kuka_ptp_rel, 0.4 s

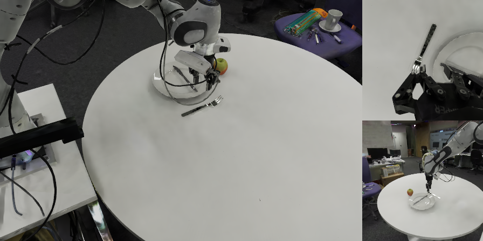R joints -8 40 4 -97 -5 137 -25, 674 -54 82, 0 -1 -100, -38 92 0, 55. Camera 171 -817 852, 32 60 -73, 88 -47 0

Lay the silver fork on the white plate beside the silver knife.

PTP_REL {A1 0.02, A2 0.10, A3 -1.71, A4 0.18, A5 1.54, A6 -0.05, A7 6.21}
GRIP(55.3)
